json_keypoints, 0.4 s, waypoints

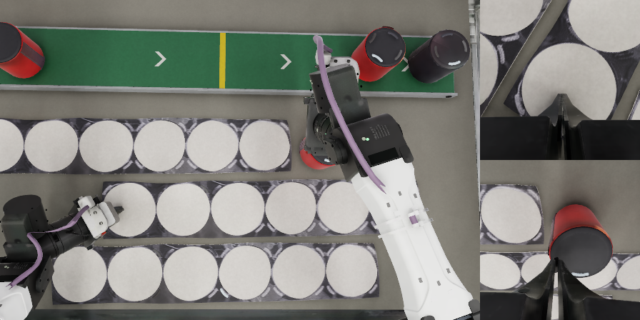R 420 -179 131, 32 -1 -95, -1 -100 0, 5. L 283 207 21, 43 -71 -55, -86 -51 0, 0. Camera 303 -12 878, 10 -3 -99, 1 -100 3
{"right": {"points": [381.5, -178.3, 244.8, 420.3, -166.6, 131.2, 420.1, -191.3, 131.3]}, "left": {"points": [231.8, 292.8, 87.0, 274.7, 201.9, 20.7, 291.8, 212.2, 20.7]}}

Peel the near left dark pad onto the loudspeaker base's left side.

{"right": {"points": [383.9, -180.0, 234.1, 423.7, -170.5, 120.9, 423.6, -190.5, 120.9]}, "left": {"points": [230.6, 293.1, 82.0, 272.6, 203.8, 13.1, 289.7, 214.2, 12.9]}}
